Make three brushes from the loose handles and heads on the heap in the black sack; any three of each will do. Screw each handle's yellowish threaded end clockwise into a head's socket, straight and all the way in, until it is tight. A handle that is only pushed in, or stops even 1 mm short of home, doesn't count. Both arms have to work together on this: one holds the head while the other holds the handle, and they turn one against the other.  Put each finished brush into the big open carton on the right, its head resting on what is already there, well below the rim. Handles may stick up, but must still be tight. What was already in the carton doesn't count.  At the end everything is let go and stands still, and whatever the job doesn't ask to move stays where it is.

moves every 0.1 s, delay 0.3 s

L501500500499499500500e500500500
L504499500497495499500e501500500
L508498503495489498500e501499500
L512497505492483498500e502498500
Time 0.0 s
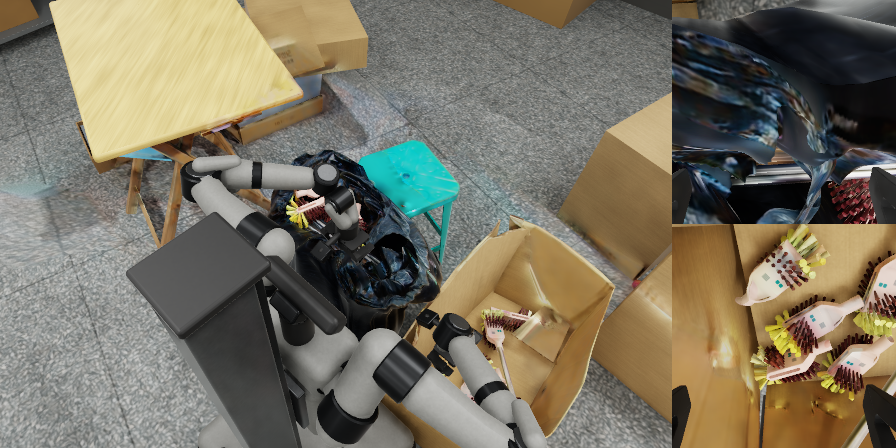C553 R572798369501600499570500571089e572710293 L506775432500600500430500571090e424703432

L515496509491479497500e503497500
L519494513490474496500e504496500
L520493518488470496500e504496500
L520492524487467497500e505495500
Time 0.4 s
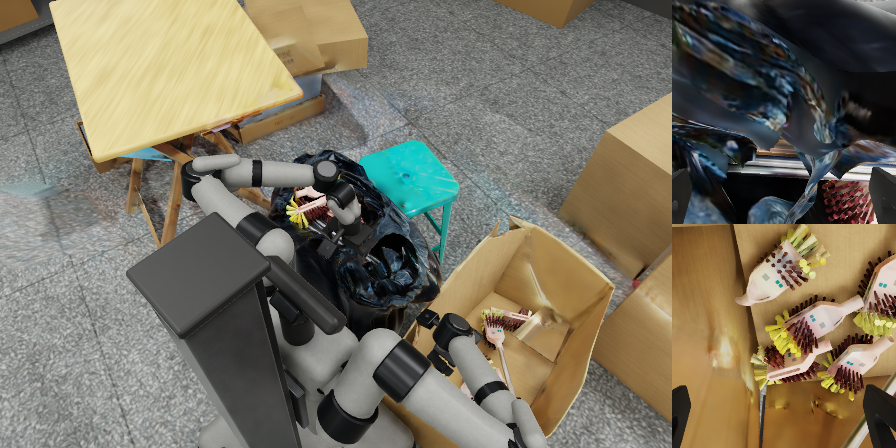C553 R572798369501600499570500571089e572710293 L510773434504600492417507556090e425702432

L519492531488464497500e506494499
L517492538488461497500e506493499
L513492544489459498500e506493499
L507494549489458499500e507492499
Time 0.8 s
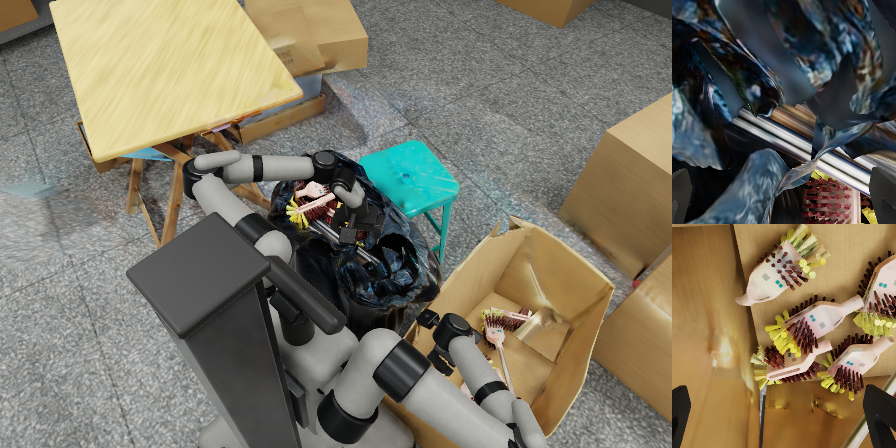C553 R572798369501600499570500571089e572710293 L516771441513597481403516518090e426700432

L500495551489457500500e507491498
L492496554490456502500e507491498
L485496554491456503500e506491497
L478497550492457503500e506490497
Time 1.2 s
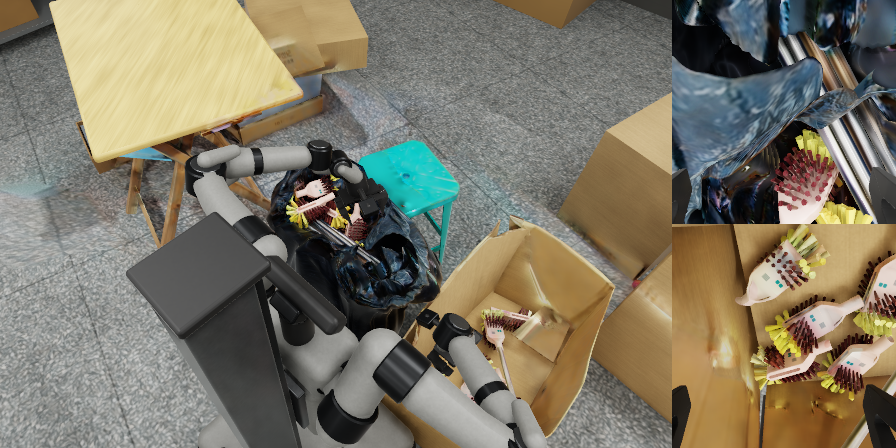C553 R572798369501600499570500571089e572710293 L520769462529593478413516452090e428697431

L471498545492458504500e506490496
L466496540492460505500e506490496
L464494534492463505500e506490496
L463494528492465505500e506491496
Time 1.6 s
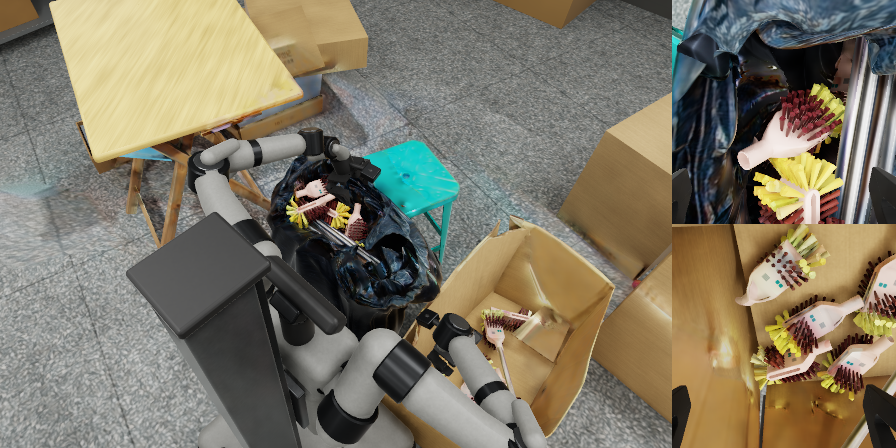C553 R572798369501600499570500571089e572710293 L512768480535592485450505413090e430694430

L464494521493468505500e505492496
L467492514493472505500e504492496
L470492509493476504500e504493496
L474493506494479503500e503494497
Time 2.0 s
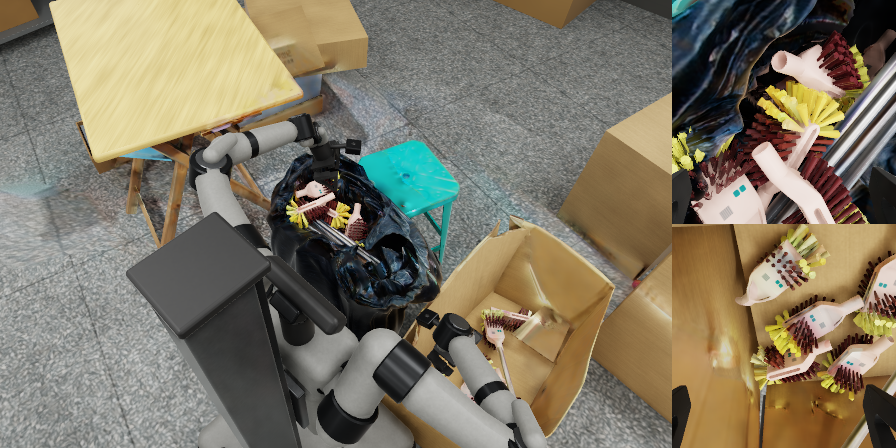C553 R572798369501600499570500571089e572710293 L495766494533594494505491401090e433689428

L479495503496483503500e503495497
L486496501497488502500e503496498
L492497501497493501500e502498500
L496499501498496501500e501500501
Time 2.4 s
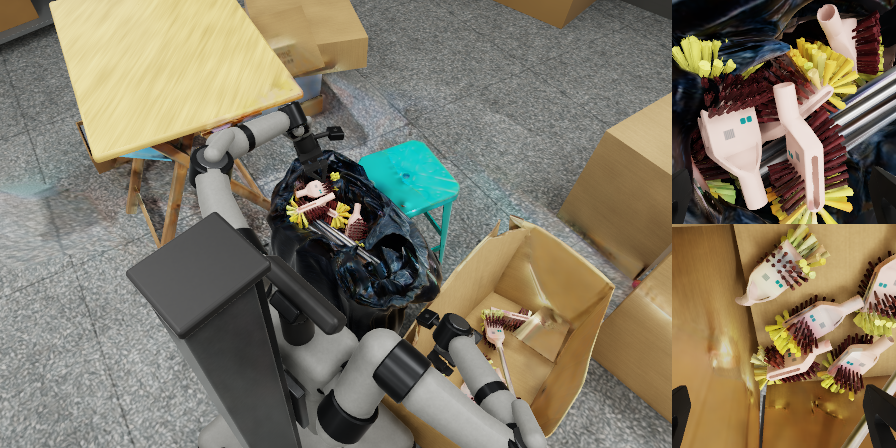C553 R572798369501600499570500571089e572710293 L484763496530595496534485407090e434687426

hold
L500503498
L499503498
L499503498
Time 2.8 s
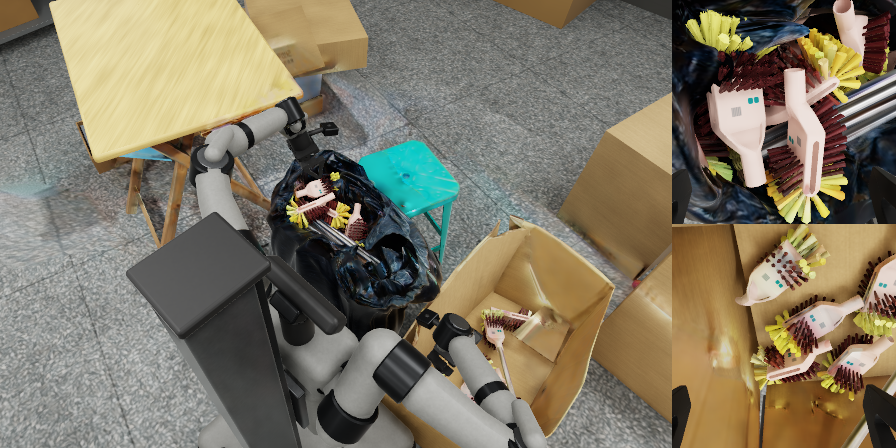C553 R572798369501600499570500571089e572710293 L483761497530595496540484410090e434686426

L499502499
hold
hold
hold
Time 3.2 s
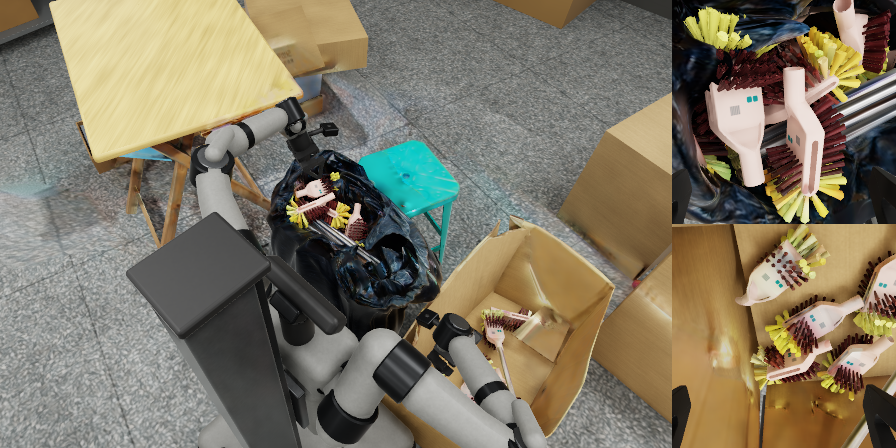C553 R572798369501600499570500571089e572710293 L482762497529596495541483410090e434686426

R501494501501500501460 L502505499500500500460
R502489502502500502460 L505511499500499500460
R502488502502499501460 L505512499500499499460
R502488501501499501464 L506512498500500499479
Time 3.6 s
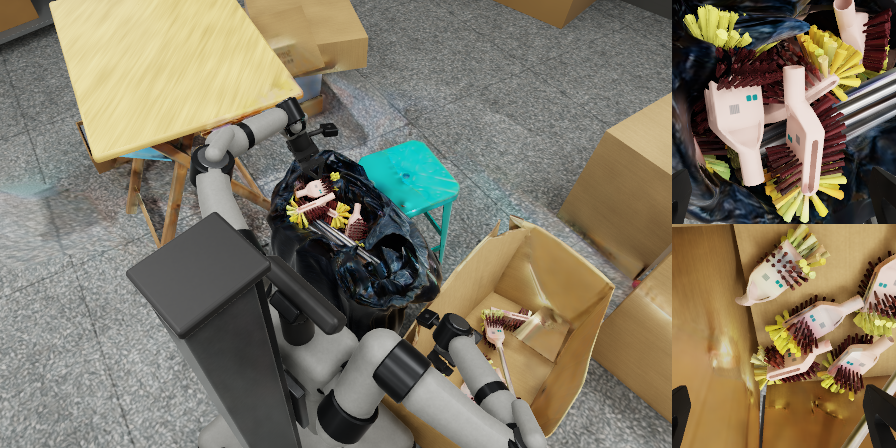C553 R571798369501600499570500571076e572709293 L482762497529596495541483410076e434687426

R500486502501499503480e494482499 L507512498501500499495
R502486503502500502493e494481500 L507510498
R507486503503500500500 L507510498500500499500
R505487504 L507511499
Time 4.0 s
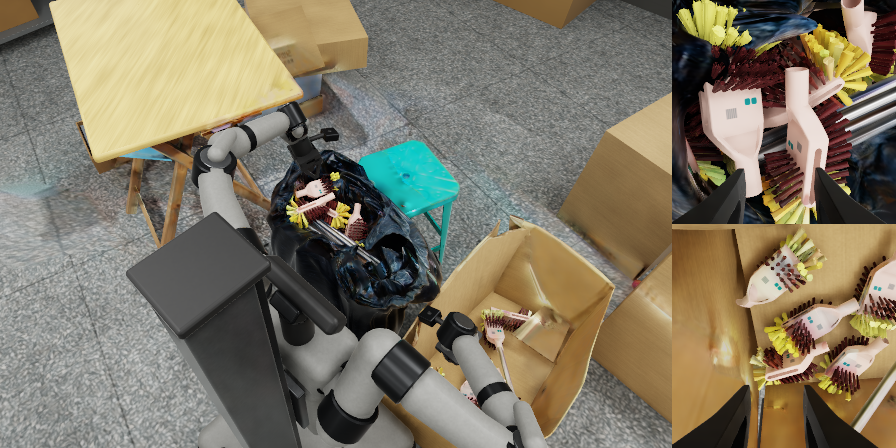C553 R571794369498600501569501572023e571707292 L483767496529596496543483411034e435688427

R504489500501500501500 L507510499
R504487502502500501500 L507511499500500499500
R503486501502500502500e492484497 L508512499501499499500
R503488501e493484499 L507511499
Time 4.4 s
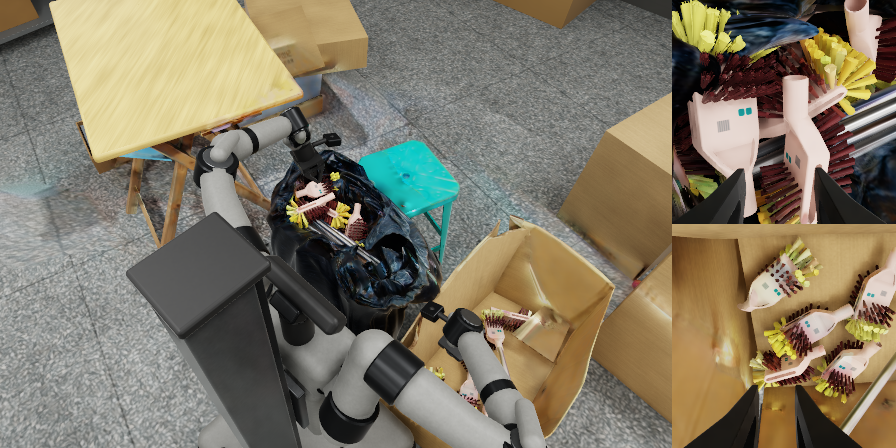C553 R572789371496600504569500573018e568701291 L485772495529596496543483412034e436690429

R506486503502500500500 L507511498
R502485507503499502500 L509511499500500499500
R502488504502499502500 L508510498
R505488501502500501500 L508511499
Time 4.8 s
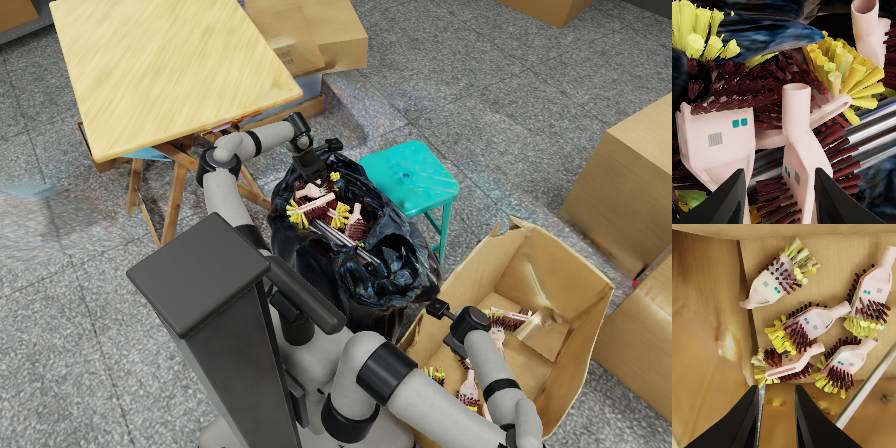C553 R573785370493600505569501572018e566697289 L486776495529596497545484412034e437692430

R504487500502500502500 L507511500501499499500
R505487501e493489498 L506510500
R505487501502500501500e493488499 L507511500
R503486502 L508511500
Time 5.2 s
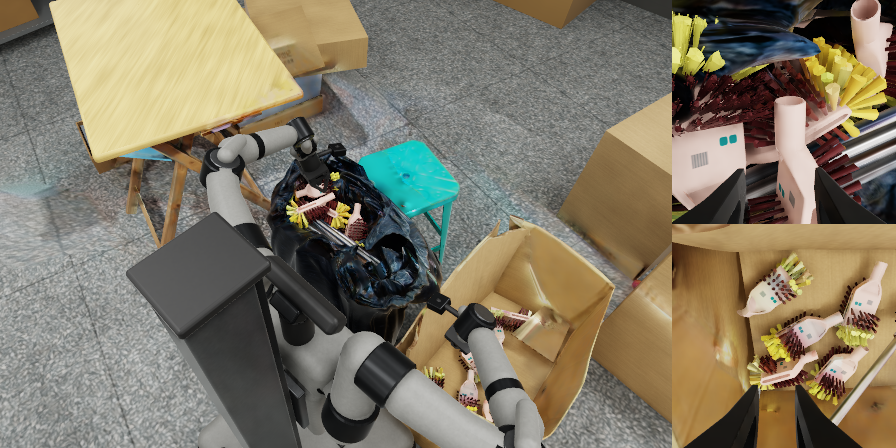C553 R573780372490599508568501574018e565694288 L489781494529596496545483413034e438693431

R501488504502499501500 L506510500
R502489502502500502500 L505511501
R504486502502500503500 L506512502
R505487501 L505511501
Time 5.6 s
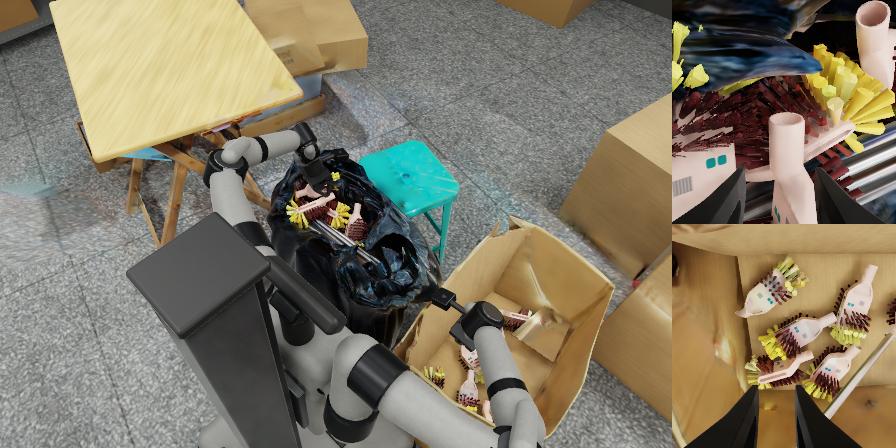C553 R574776373489599510567500574018e562691287 L491785493529596496545483413034e439696433

R505487501502500501500 L505511501
R502487501502500502500 L505511502
R504487501 L505510502
R504492501 L504505501500499499465
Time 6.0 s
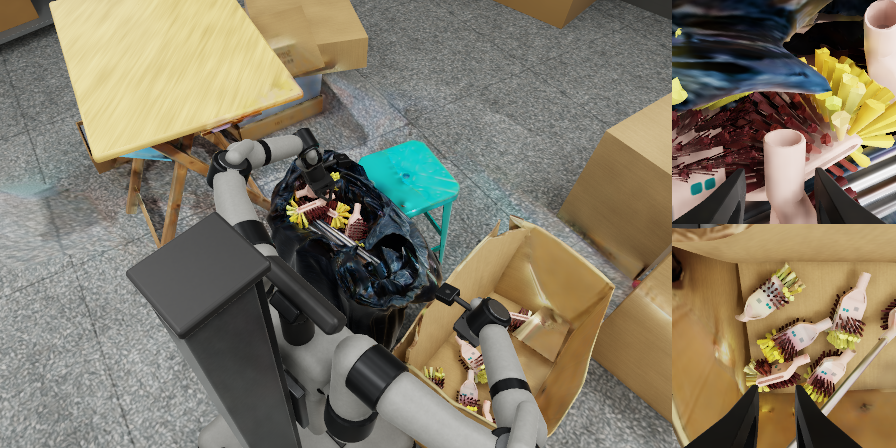C553 R574772373486598512567500574018e562690286 L492790493529596496545483413034e440698434

R502497500 L502500502501499499465
R502498499 L500501502501499500479
R501498500 L499502501500500500488
R501498500 L499502500500500500487
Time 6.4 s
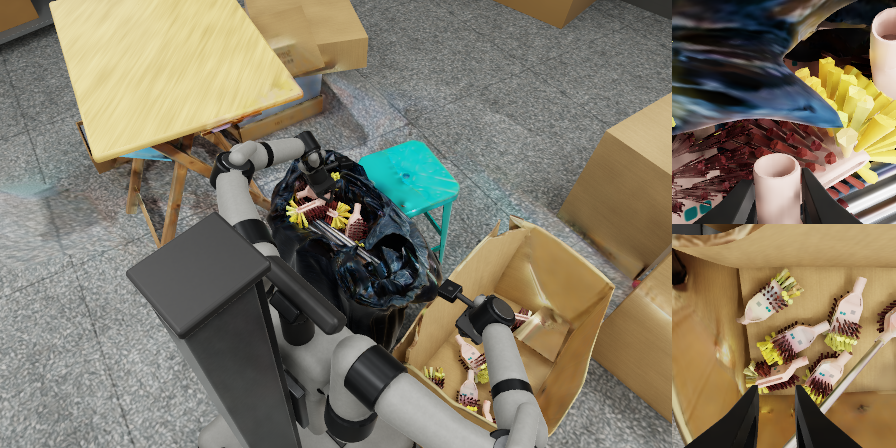C553 R575769374485598514567500574018e561689286 L494792493530595496546482413017e441699435

R501498500 L499501500500500500487
R502493501501500501500 L499495500
R502488502502500502500 L500489499
R503489502 L501489499
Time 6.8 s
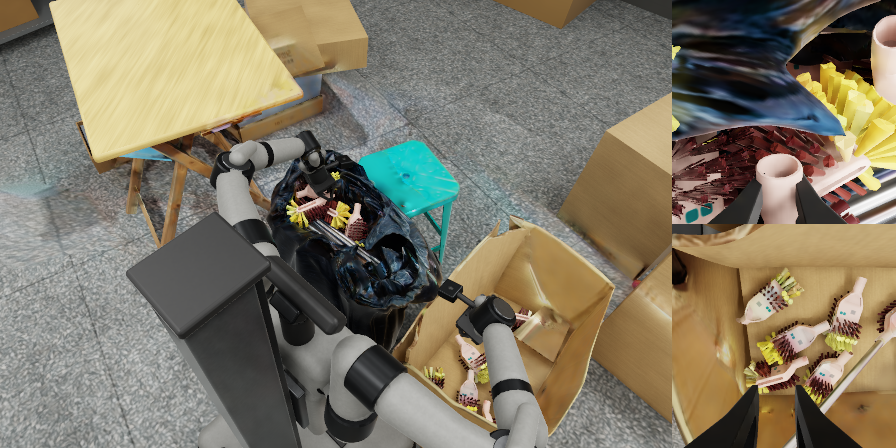C553 R575768374485598514567500574018e561689286 L494792494530595497546483413013e442699435

R502490501502500502500e494493499 L502485499
R501488501502499503500e494493499 L502484497
R502489502 L502485497
R499489504502498501500 L502485497500501500490
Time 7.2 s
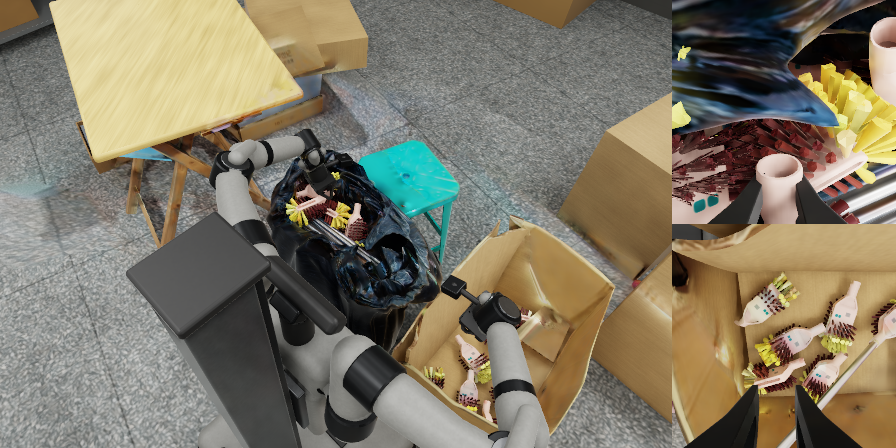C553 R576764374483597516567500574018e560688285 L494790494529596498546484413013e441698434

R500488504502499502500 L503484495500502500490
R501490503 L503486496
R503489502501500501500 L502487497501507500490
R501488501502499502500 L500488495501513501490
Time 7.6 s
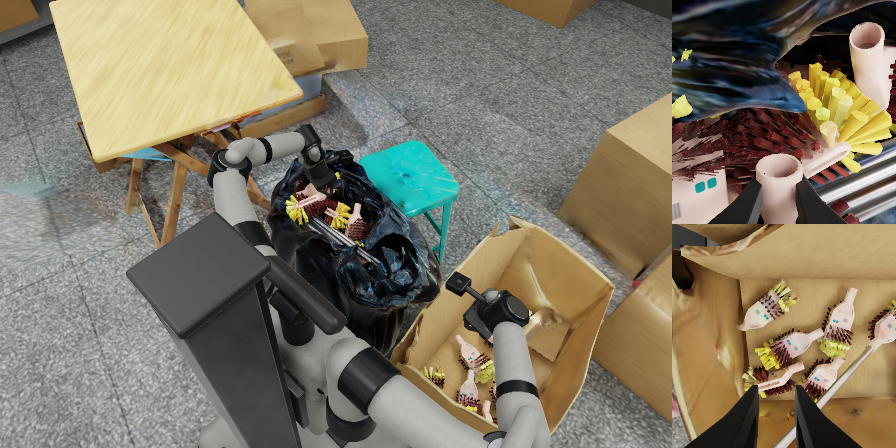C553 R576760375480596518566500575019e558687284 L494785493529596497545484412013e441696433

R502489502 L501489497501512501490
R502490501502500502500 L504487497502512500490
R502488502502500503500 L504487496502514501490
R503489501 L504489495502512500490
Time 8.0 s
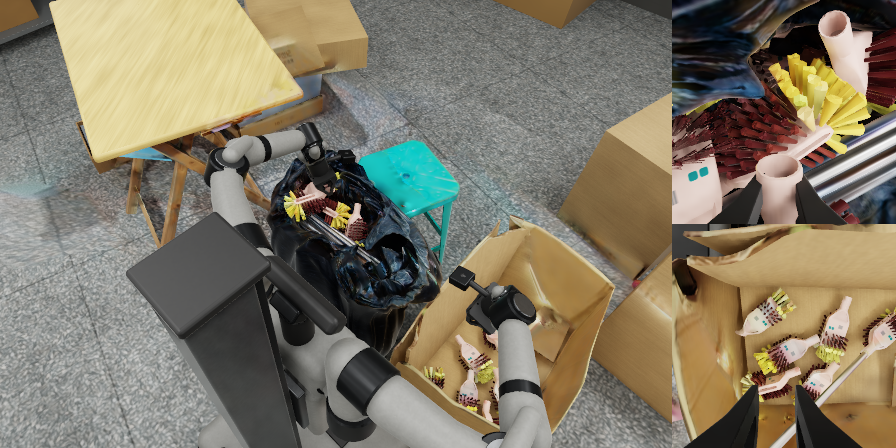C553 R577756376477595520566500575019e557686284 L494781491528596494536484408013e440693432

R502489501501500501500 L504488497502512500490
R501488502502499502500 L503488495502515501490
R502489502 L502489497502511501490
R502490501501500502500 L504487496502512500490
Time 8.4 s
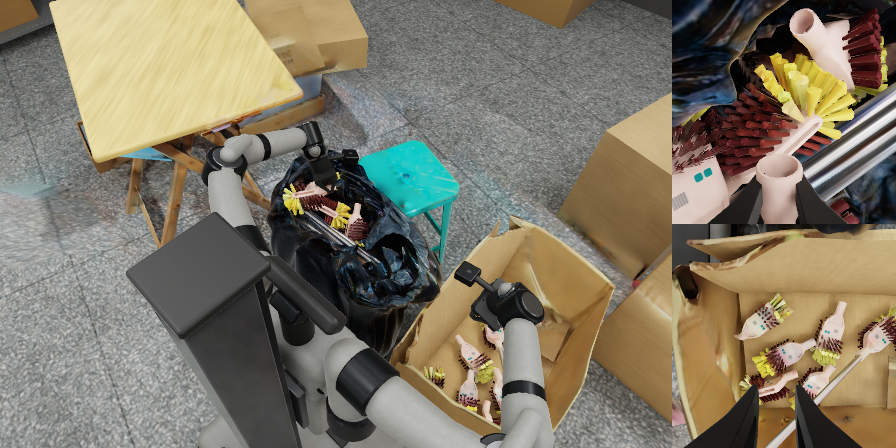C553 R578751376474594522566500575019e557685283 L495778489525596492519487403013e439691430

R501488502501500503500 L503487495502515501490
R502489503 L502489496502512501490
R500490503502499501500 L503488496502511500490
R500489503502499502500 L502488495502514501490
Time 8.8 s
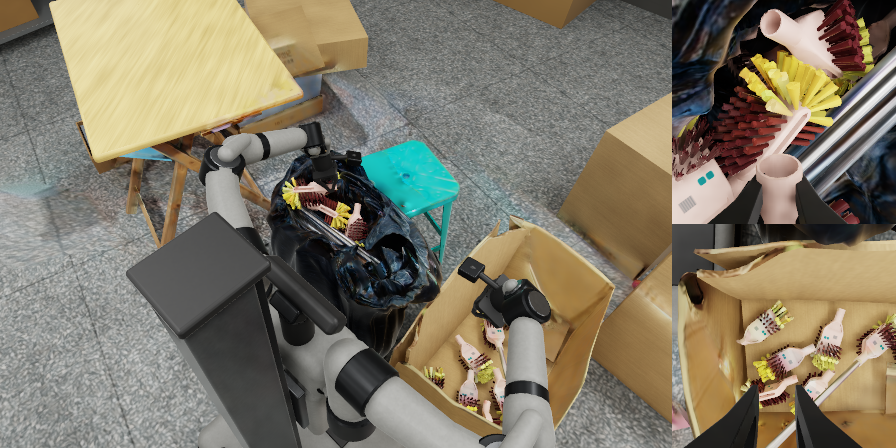C553 R578747377472593524565501576019e556685283 L496775488522597490504489401013e438689429

R502489502 L502489496501512501490
R501495501 L502492498501505500490
L501496499
R499501501 L501498499
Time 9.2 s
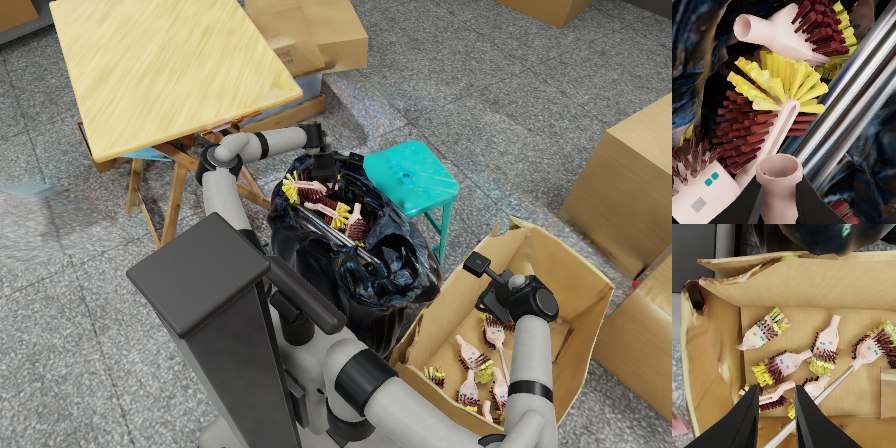C553 R579742378470592526565500576019e556684283 L496771486519598489487491401013e437687427

R498501501 L500498500
R498501501 L501498500
L500498500
L500498500
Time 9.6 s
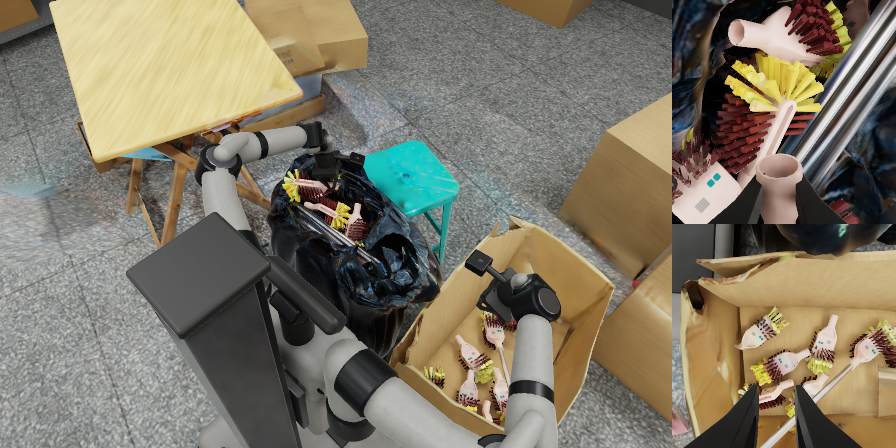C553 R579741378470592526565500576019e556684283 L497771486518598488484491402013e437687427

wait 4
L508494501500504499490e504499501
L526479502501512497490e513496501
L549460502502523496490e525492501
L566441497504532496490e535487500
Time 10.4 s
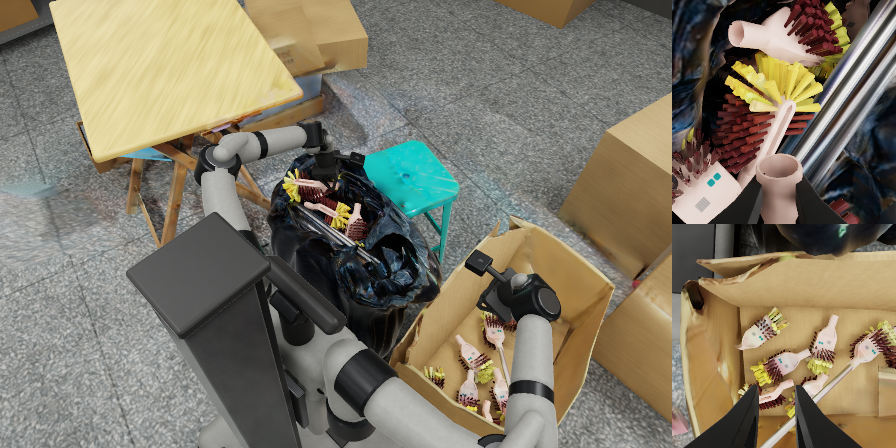C553 R579741378470592526565500576019e556684283 L497770486518598488484491402013e438686427

L569432488505537499490e541484496
L559434481506538504490e542483492
L546441480507534507490e539484489
L532454481506526508490e532487489
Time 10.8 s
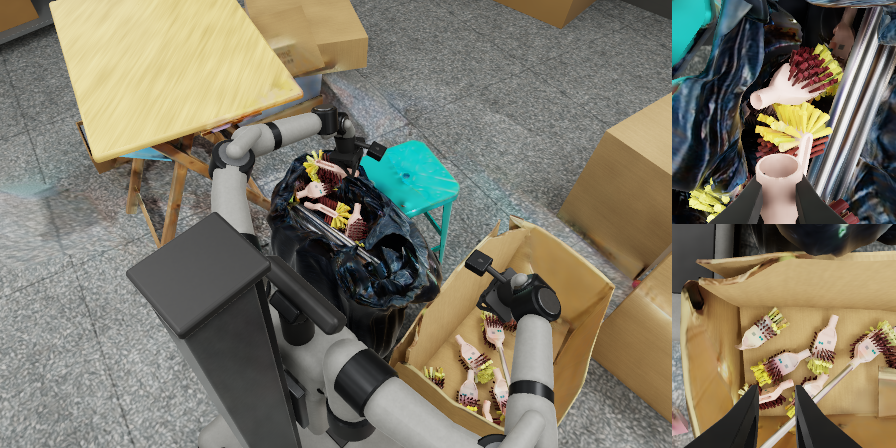C553 R579741378470592526565500576019e556684283 L514754486517597485452495413013e447683427

L518471487504516506490e520491492
L507488495502507503490e509497496
L500498501
L498501502
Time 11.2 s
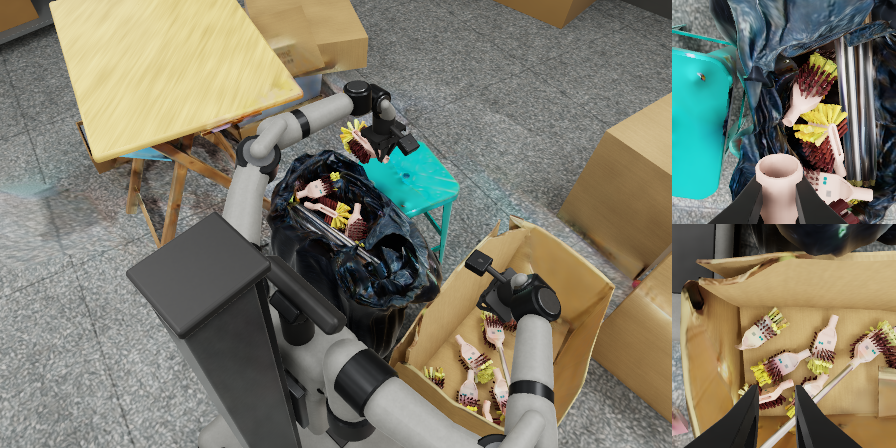C553 R579741378470592526565500576019e556684283 L532731477502599489419495442013e460678423

hold
hold
hold
hold
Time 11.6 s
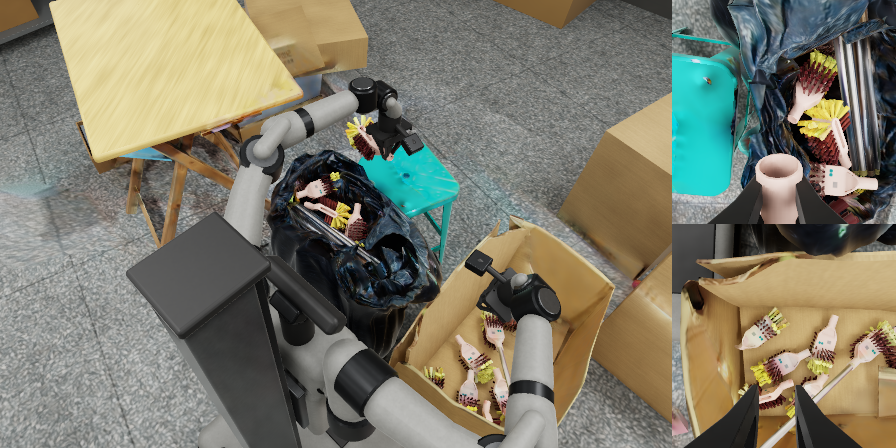C553 R579741378470592526565500576019e556684283 L532730477501600490418496443013e462677422

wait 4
R500501503e502501502
R499503510501500501500e506502507
R497505520502500502500e511503514
R496509531502501503500e517505522
